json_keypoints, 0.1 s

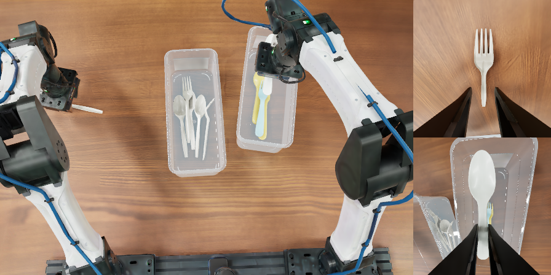R 440 -131 132, 22 6 -97, -17 -98 -10, 15. L 413 367 34, -2 0 -100, 97 -24 -1, 38. Camera 39 55 899, 30 -4 -95, -4 -100 3
{"right": {"points": [412.9, -138.3, 248.4, 442.8, -114.0, 133.4, 436.8, -148.6, 129.9]}, "left": {"points": [414.7, 367.6, 154.2, 441.2, 360.2, 33.7, 384.4, 374.0, 34.6]}}

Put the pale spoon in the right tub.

{"right": {"points": [400.2, -140.6, 185.4, 422.0, -124.9, 68.0, 418.7, -144.6, 66.4]}, "left": {"points": [412.3, 366.5, 140.2, 438.3, 359.6, 19.6, 381.0, 372.9, 20.9]}}
